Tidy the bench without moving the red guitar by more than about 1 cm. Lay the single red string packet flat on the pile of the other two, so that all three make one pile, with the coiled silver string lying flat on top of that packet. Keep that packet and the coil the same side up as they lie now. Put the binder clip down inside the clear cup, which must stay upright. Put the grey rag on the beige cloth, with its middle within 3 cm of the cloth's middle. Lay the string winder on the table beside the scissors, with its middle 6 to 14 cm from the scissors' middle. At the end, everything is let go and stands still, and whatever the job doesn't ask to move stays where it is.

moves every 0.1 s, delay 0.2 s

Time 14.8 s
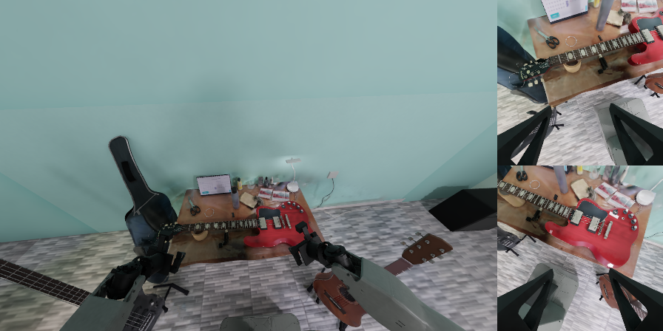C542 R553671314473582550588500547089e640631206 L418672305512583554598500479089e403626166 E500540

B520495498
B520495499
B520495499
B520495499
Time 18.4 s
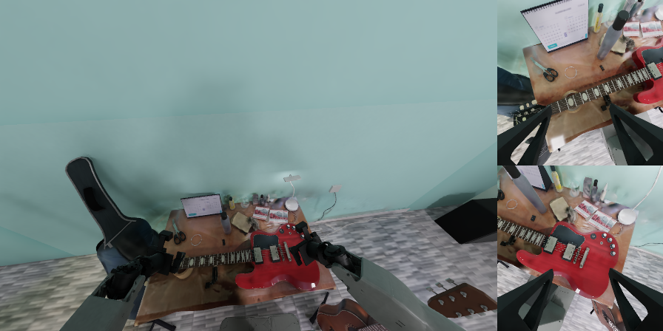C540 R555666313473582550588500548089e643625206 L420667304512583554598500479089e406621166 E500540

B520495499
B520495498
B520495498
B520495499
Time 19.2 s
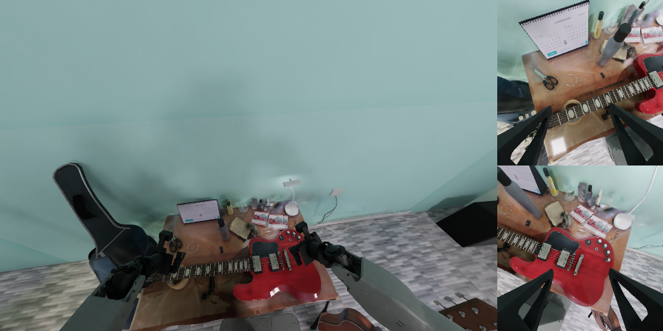C541 R558666312473582550588500547089e645626205 L423668304512583554598500478089e408622166 E500540

B519495499
B519495498
B520495498
B515496499
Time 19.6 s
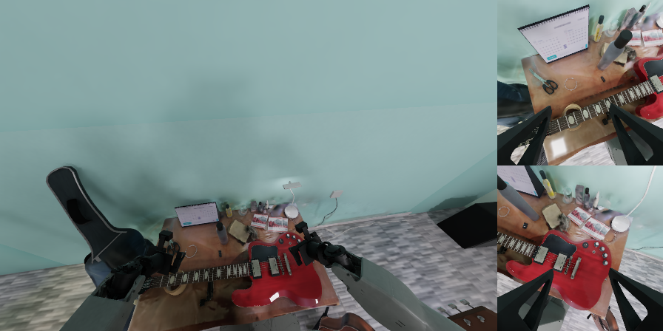C541 R555668309473582550588500547089e642628201 L419670300512583554598500479089e405624162 E500540

B510498500
B506499500
hold
hold
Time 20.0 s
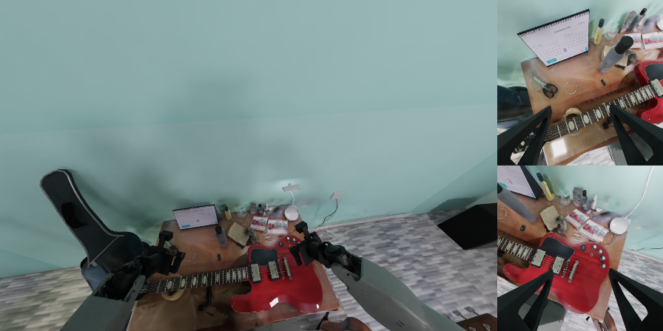C542 R556670312473582550588500547089e643630205 L421671304512583554598500478089e406625165 E500540

hold
hold
E500626
E500626
E500585
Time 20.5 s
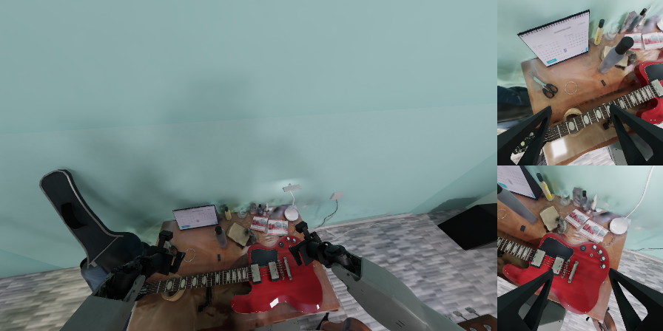C542 R556670312473582550588500547089e643630205 L421671303512583554598500478089e406625165 E500543

E500521
hold
hold
R497503502499499500471
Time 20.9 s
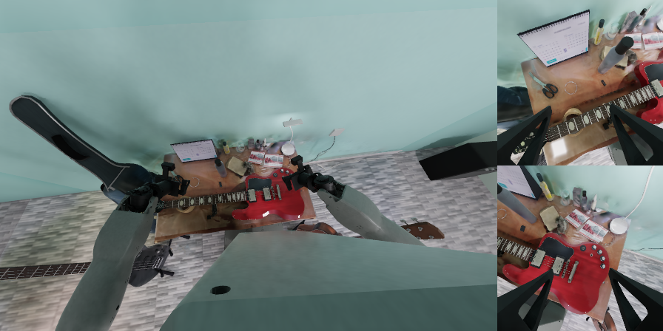C567 R556661308474582550589500547089e642621200 L420662300513583554597500478089e405616163 E500566

R494506505499499500471
R487512512499497499484e504502529
R482517516498496498500e503503539
R475523526497493497500e495509552
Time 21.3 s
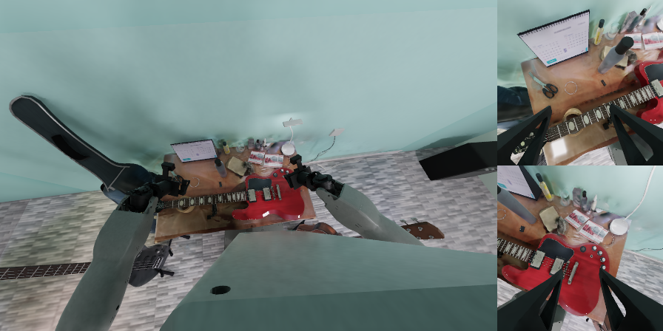C567 R554662309474583550588500547058e641622203 L420662301513583554597500478089e405616163 E500566

R472527538497493496500e488512561
R462534544496491496500e481513574
R453541548494489495500e475511586
R443548551493487495500e468508598
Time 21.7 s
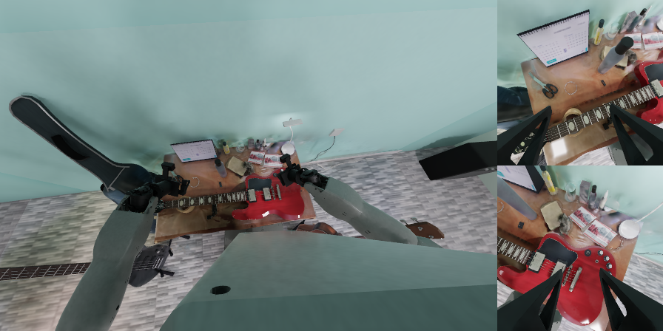C567 R547670315473585545585499553059e640623216 L420662300513583554597500478089e405616163 E500566

R438553559492485494500e461503609
R434558565492484493500e452500616
R429562570491482492500e442496623
R428563571491482491500e437491624
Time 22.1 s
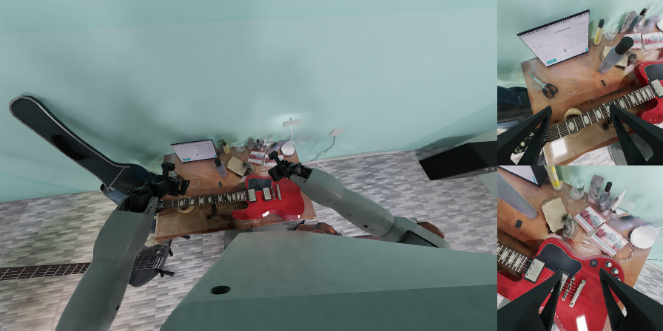C567 R537680322472588539581500559059e634626231 L420662300513583554597500478089e405616163 E500566

R428563573491482491500e431486625
R433561571493483491500e432482619
R439558568494484491500e432478612
R450555561496487492500e438478598
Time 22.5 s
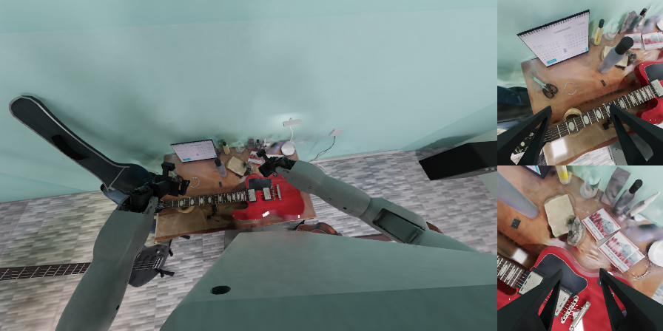C567 R525691330472591530575502566059e625627248 L420662300513583554597500478089e405616163 E500566

R461552555497490493500e445478584
R472543546499492494500e455479569
R482532538500495495500e466481554
R490518530501497497500e478485537
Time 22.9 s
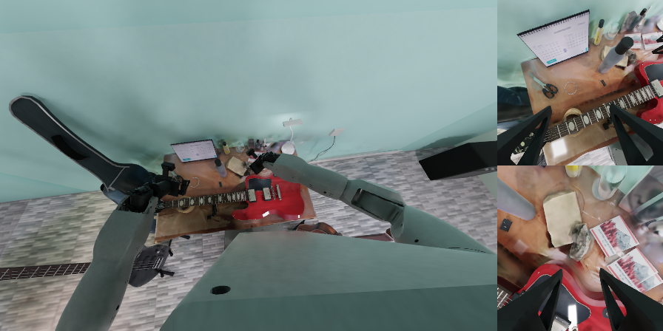C567 R513704338473594523569502573059e614624264 L420662300513583554597500478089e405616162 E500566

R495504521e488491520
R498497511
hold
R501502499
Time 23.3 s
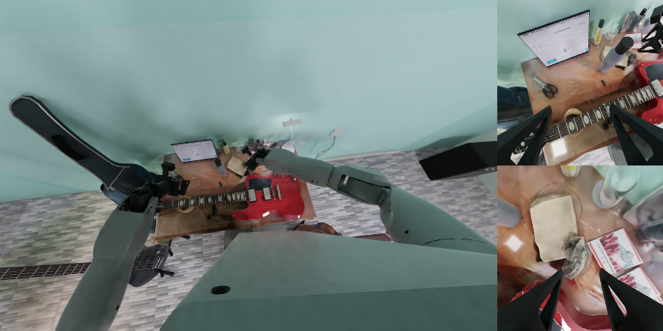C567 R509711346476594523566499575059e606620276 L420662300513583554597500478089e405616162 E500566

R501503498
R501502499
hold
hold
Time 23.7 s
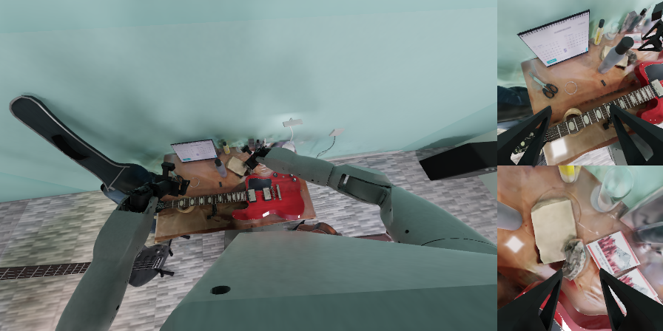C567 R509710347475594523566499575059e605620276 L420662300513583554597500478089e405616162 E500566

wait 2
R497505498
R495510496500501500500
R492518493
R491526492499502500500e486504503
R489526495e484502507
R492522501
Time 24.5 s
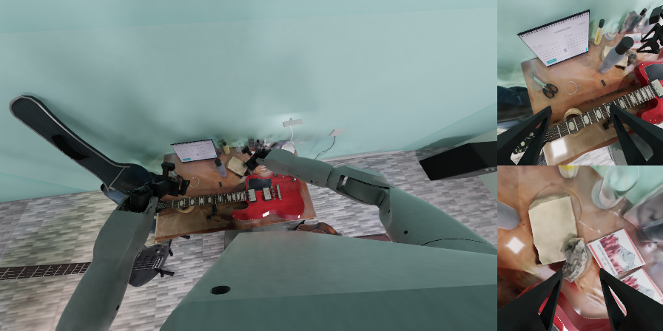C567 R508714345475594522567500574059e604621276 L420662300513583554597500478089e405616162 E500566

R495514509
R497510510
R498509505
R498509503
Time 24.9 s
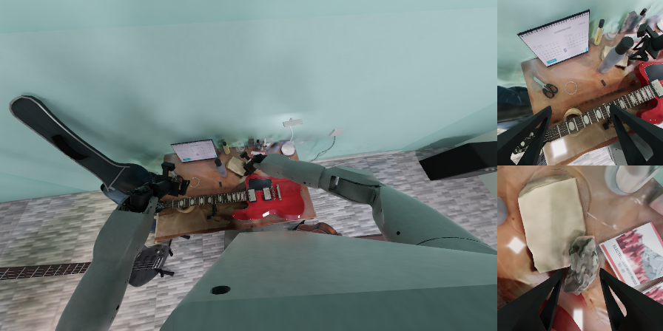C567 R506723344475594521568501573059e599622277 L420662300513583554597500478089e405616162 E500566

R497505501e496498506
R498502501e498497506
R499500502
R500500503
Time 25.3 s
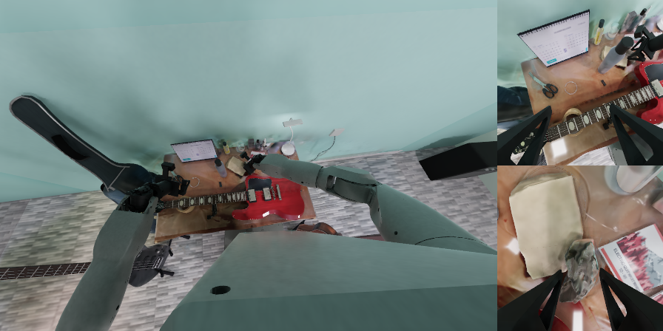C567 R505726345475594522568501573059e597622278 L420662300513583554597500478089e405616162 E500566

hold
hold
R499501500501500499460
R499501500501500499460
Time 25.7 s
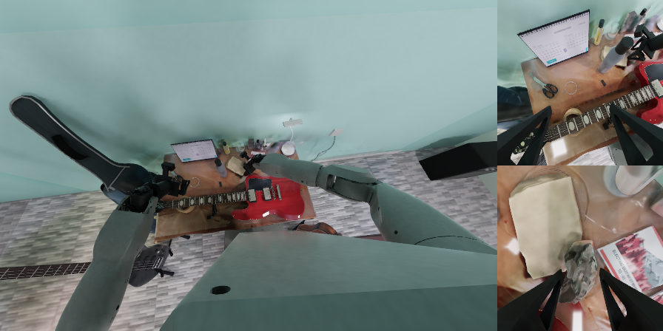C567 R505726345475594523568501573059e597622278 L420662300513583554597500478089e405616162 E500566

R500501500500500500460
R500501500500500500464
R501501500500500500464
R500501499500500500464
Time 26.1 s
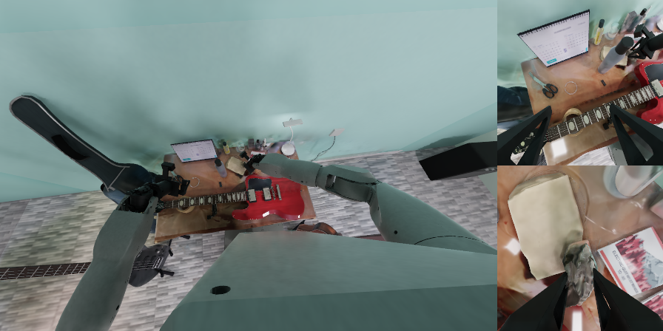C567 R505725345475594523568500573036e597622278 L420662300513583554597500478089e405616162 E500566

R501497500
R500492500
R500483500
R497474500
R491477504
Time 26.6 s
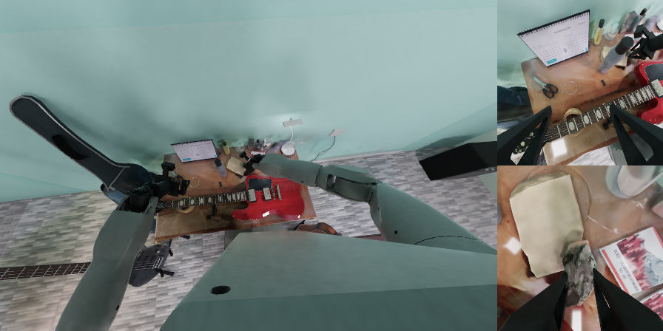C567 R504724344476594522568500574036e597621279 L420662300513583554597500478089e405616162 E500566

R484484507e494493512
R470493506e478496515
R456495508
R454496506
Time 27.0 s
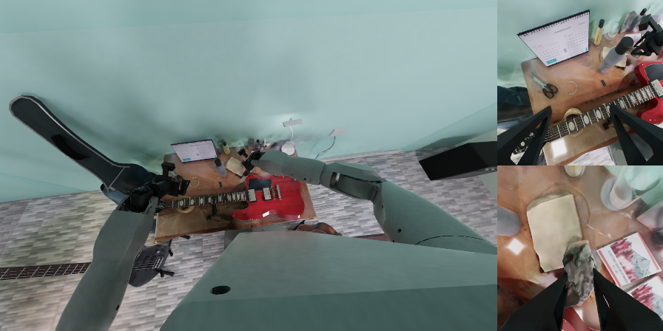C567 R502717345476595522568500573036e598620280 L421662300513583554597500478089e405616163 E500566

R458498503
R474507503
R485514503
R498517504
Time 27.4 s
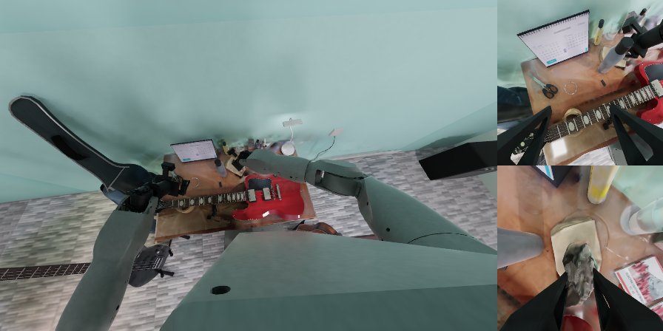C567 R485716345475594522567501574036e585620283 L420662300513583554597500478089e405616162 E500566

R502517502
R500512500
R499509500
R499506499
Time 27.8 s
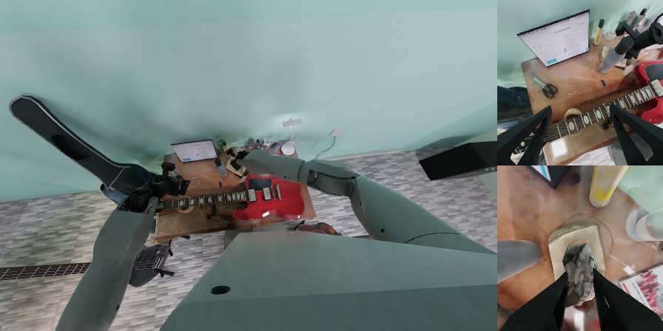C567 R484721348476594523568500573036e580621283 L420662300513583554597500478089e405616162 E500566

R497503498
R498502499
R499502499
R499502499
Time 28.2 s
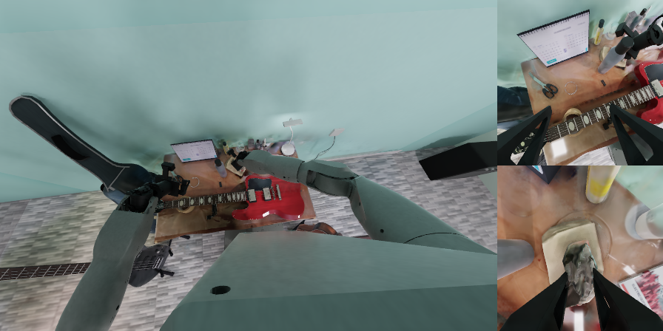C567 R485722348476594523568500573036e579621283 L420662300513583554597500478089e405616162 E500566

R499502499
hold
hold
hold
hold
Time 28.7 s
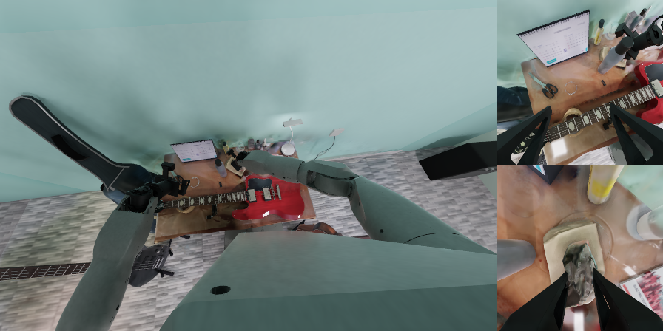C567 R484722348476594523568500573036e579621283 L420662300513583554597500478089e405616162 E500566

hold
R501501500500500500517
R500501500500500500517
R500501500500500500516
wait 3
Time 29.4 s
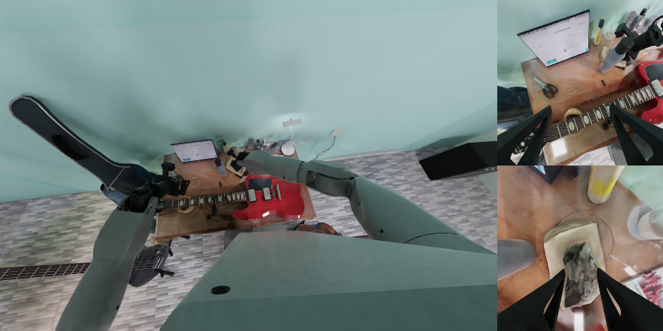C567 R484723348476594523568500573051e579621283 L420662300513583554597500478089e405616162 E500566

hold
R500496501
R500491501
R501479501
R500469500
R508471504499498499500
R514477507499496498500
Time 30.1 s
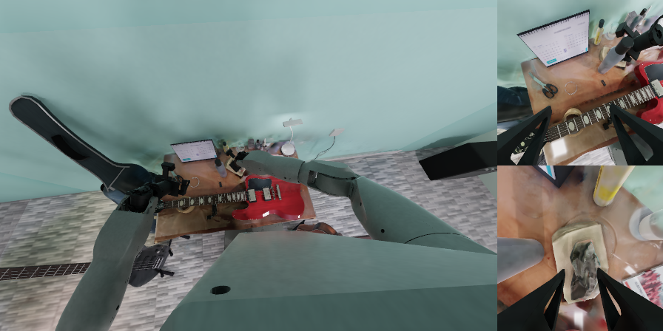C567 R483718346475594522567501574051e581620284 L420662300513583554597500478089e405616162 E500566

R525483509498490494500
R536489510496485491500e520467528
R548490515496481488500e520458533
R554486523496478487500
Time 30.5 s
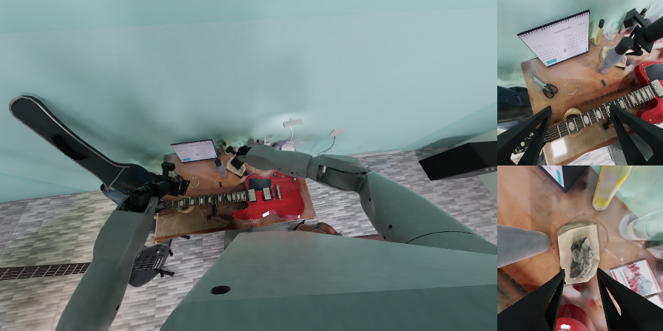C567 R487710345477596516559501581051e587615288 L420662300513583554597500478089e405616162 E500566

R554485524496478488500
R551485524496479488500e511464523
R540489521497483490500
R531498515498488492500
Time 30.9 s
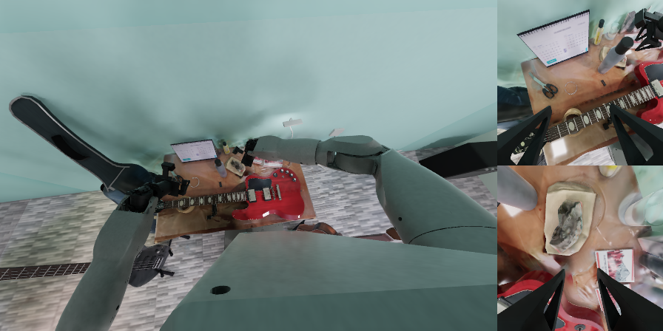C567 R504709348488599503534501594051e592601299 L420662300513583554597500478089e405616162 E500566

R517512508500494496500e498508497
R505520504e495523488
R499523495
R500520490
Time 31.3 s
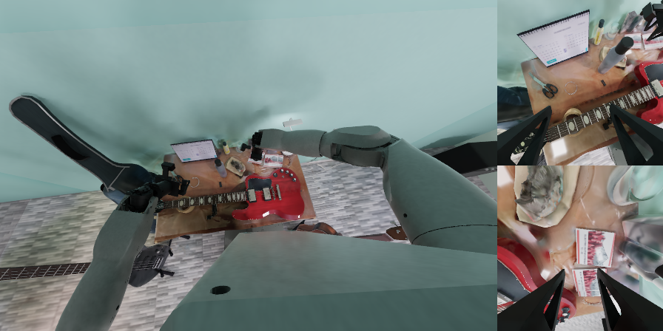C567 R517708357498600502522498598051e593596302 L420662300513583554597500478089e405616162 E500566

R498509496
R498502500e499510494
R498498504e500508496
hold
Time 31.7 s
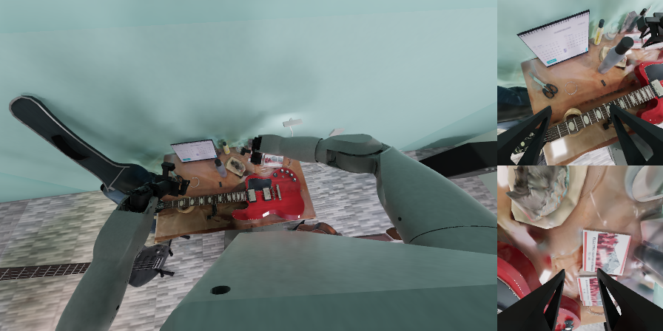C567 R516715353498600500520500598051e592601299 L420662300513583554597500478089e405616162 E500566

R503505497
R502503498
hold
hold
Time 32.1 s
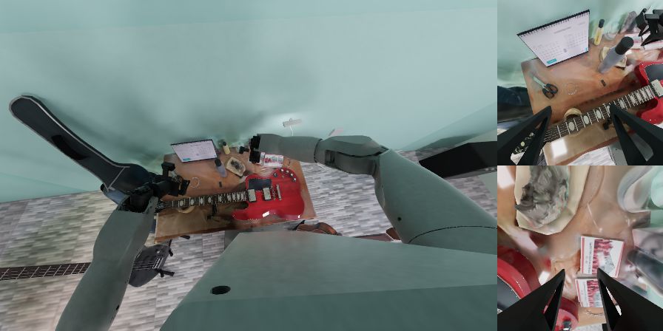C567 R514713353497600501520500598051e591602298 L420662300513583554597500478089e405616162 E500566

hold
R501506501500500500481
R501510502500500500481
R502519502500500500490
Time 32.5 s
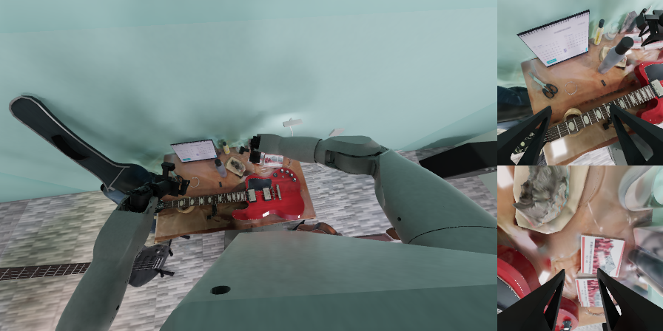C567 R514714354497600501520500598047e591603298 L420662300513583554597500478089e405616162 E500566

R501524502e486524485
R497524499e484528482
R496527492
R498523491
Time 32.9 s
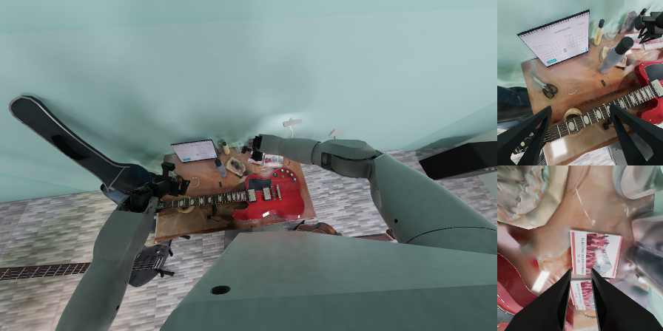C567 R518719358498600503521498598031e589606296 L420662300513583554597500478089e405616162 E500566

R496516496
R497509500e491513491
R498505502e493512491
R499508496
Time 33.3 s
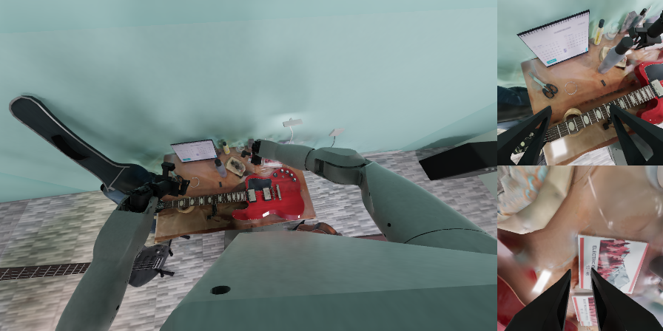C567 R517726355498600500521500598031e585612291 L420662300513583554597500478089e405616162 E500566

R500511492
R498507496
R497503499
R497503498
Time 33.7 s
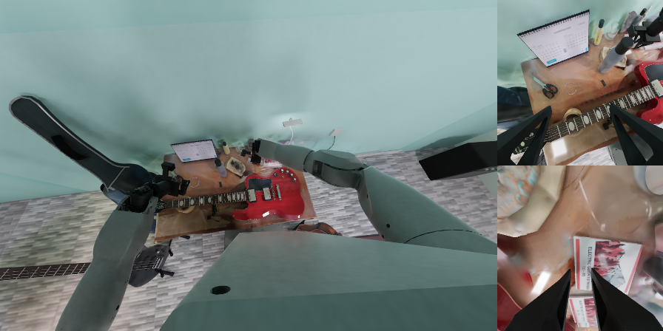C567 R517727356497600501522500598031e583614290 L421662300513583554597500478089e405616163 E500566

R497503497
R497503497
R497503497
R498503497
R497503498
R498503498
R498503498
R498503497
R499503498
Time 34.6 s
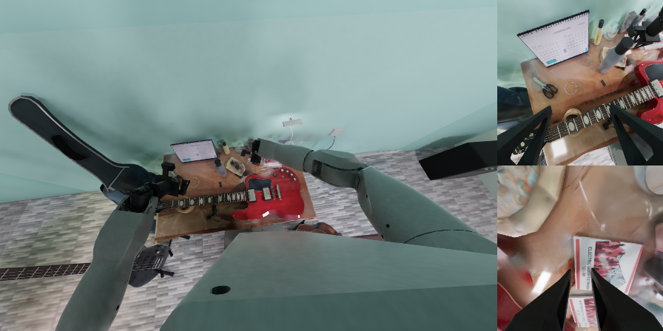C567 R517727356497600501522500598031e583614290 L421662300513583554597500478089e405616162 E500566

R499503498
R499503497
R499503498
R499503498
R498503495499500500468
R498503494499500500468
R499503494500500500481
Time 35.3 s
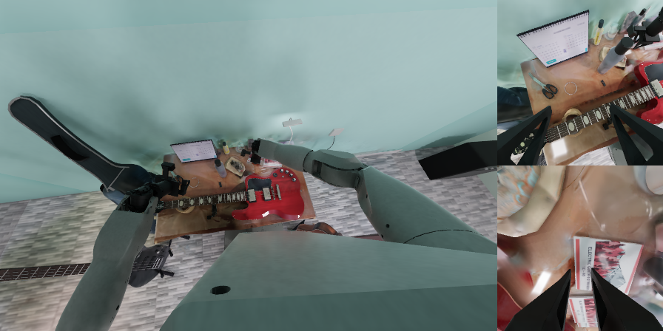C567 R516727356497600501521500598026e583614290 L421662300513583554597500478089e405616162 E500566

R501503495500500500492
R503504497499500500492
R501504497499500500492
R501499497
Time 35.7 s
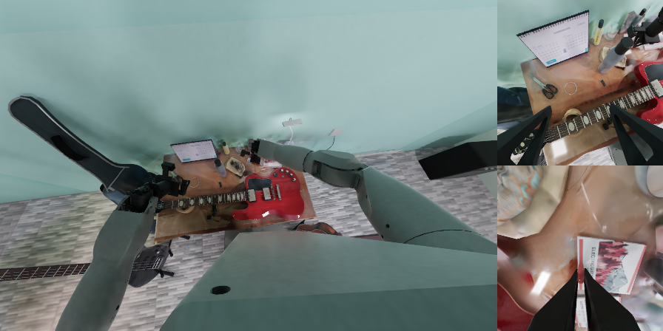C567 R516727356498600502521499598009e583614290 L420662300513583554597500478089e405616162 E500566

R501495497
R500485498e512501498
R501475502e517498500
R504474505
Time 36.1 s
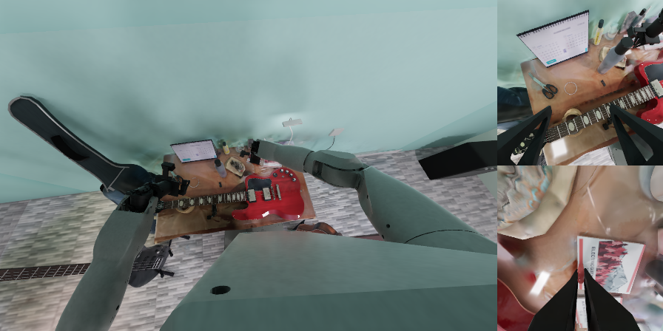C567 R515726354497600501520500598009e584614289 L420662300513583554597500478089e405616162 E500566

R506476506
R505481508
R503485507
R502491506
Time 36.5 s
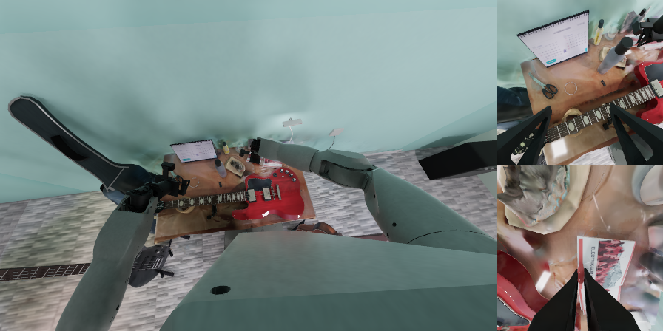C567 R515719352497600500520501598009e590613289 L420662300513583554597500478089e405616162 E500566

R501495505
R502497506
R502497506
R501496506
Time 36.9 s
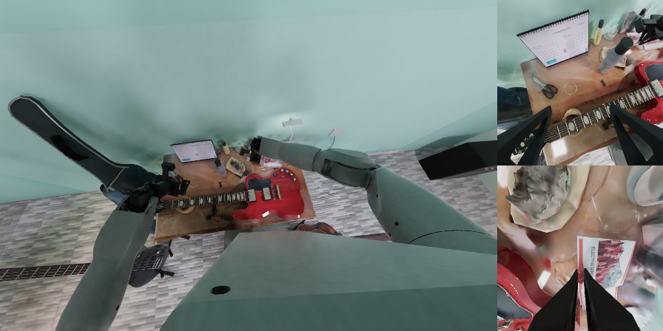C567 R515717352497600500520501598009e591612290 L420662300513583554597500478089e405616162 E500566

R501496505
R501497505
R501499503
hold
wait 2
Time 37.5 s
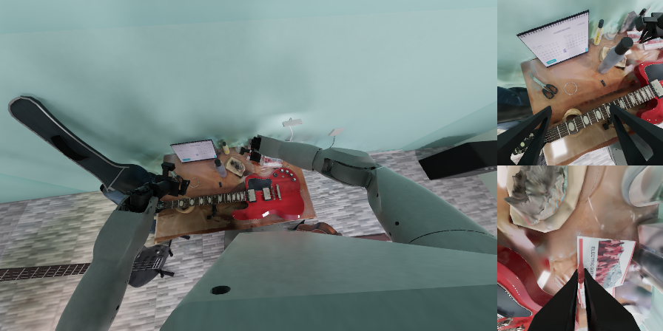C567 R515716353497600500520500598009e591612290 L420662300513583554597500478089e405616162 E500566

hold
R505501499
R508501497
R519501493500498500492
R528501489500497500492
R540502485500496500492
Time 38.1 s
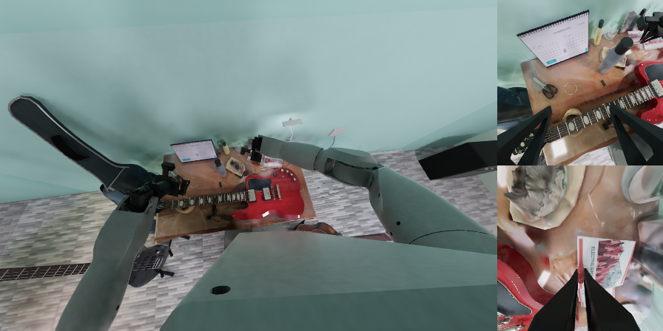C567 R517715353497600500520500598009e594611290 L420662300513583554597500478089e405616162 E500566

R549503484500496499492
R548503486500496499492
R544503489500497500492
R533504494e524501486
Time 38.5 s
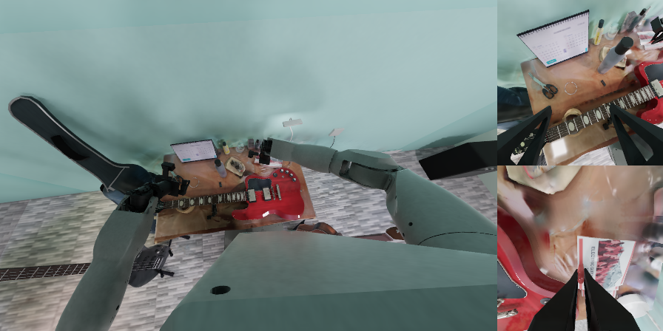C567 R531715348497600500515500599009e607609287 L420662300513583554597500478089e405616162 E500566

R526505495500498500492e517504486
R511514498
R502522496
R495523495
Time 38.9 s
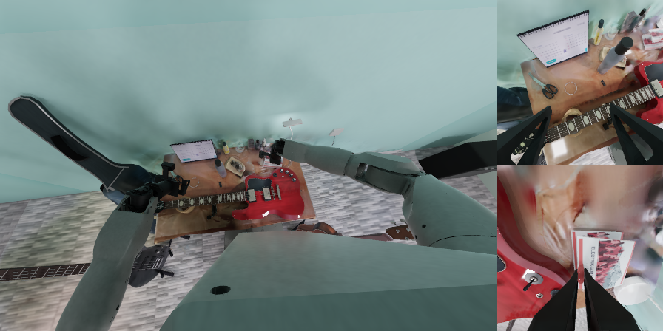C567 R546715349498600502513498599009e617608283 L420662300513583554597500478089e405616162 E500566

R496520497
R497515497
R498512497
R498508497
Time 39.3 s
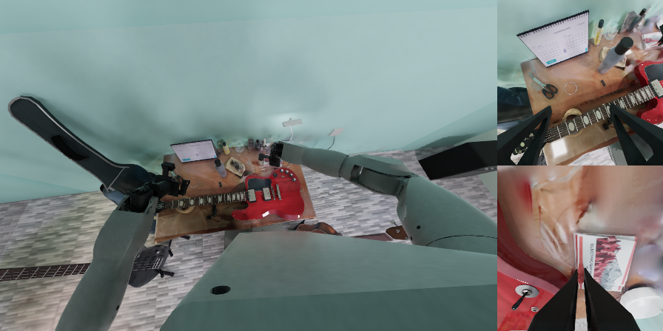C567 R545722347497600500512500599009e614610282 L420662300513583554597500478089e405616162 E500566

R498505498e497507496
R498503498e498506496
R498505495
R498503496
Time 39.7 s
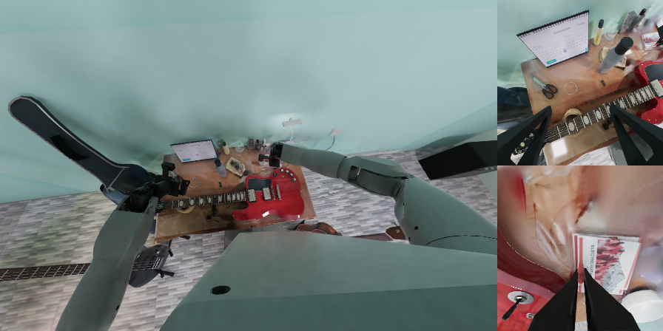C567 R545723348498600501511499599009e613612282 L420662300513583554597500478089e405616162 E500566

R498503497
R498503498
R498502498
R499502499
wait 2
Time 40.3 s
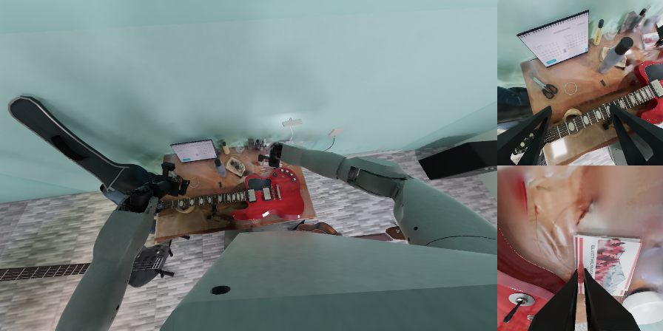C567 R545724347497600501511499599009e613612281 L420662300513583554597500478089e405616162 E500566

hold
R500501500500500500514 L500501500500500500461
R500501500500500500510 L500501500500500500461
R500501500500500500508 L500501500500500500475
hold
